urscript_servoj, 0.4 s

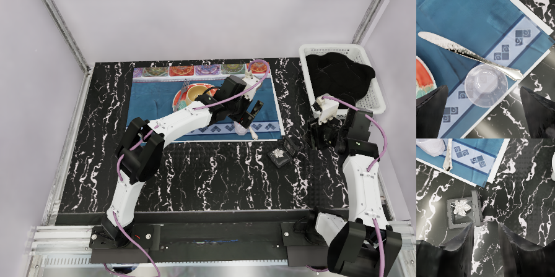R joints -16 57 43 -31 -32 -27, 278 -303 172, 73 35 -59, 43 -90 -1, 26. L joints -45 123 100 -18 0 0, 403 -102 128, 54 -53 -65, -70 -71 0, 83. Camera -196 4 982, 50 2 -87, -1 -100 -3
servoj([-0.2763, 0.9981, 0.7531, -0.5339, -0.5657, -0.4687]) # right
rq_move(176) # right
servoj([-0.7868, 2.1459, 1.7430, -0.3102, -0.0035, -0.0081]) # left
rq_move(2) # left

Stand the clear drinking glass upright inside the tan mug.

rq_move(177) # right
servoj([-0.7943, 2.2355, 1.7405, -0.2650, -0.0113, -0.0094]) # left
rq_move(1) # left
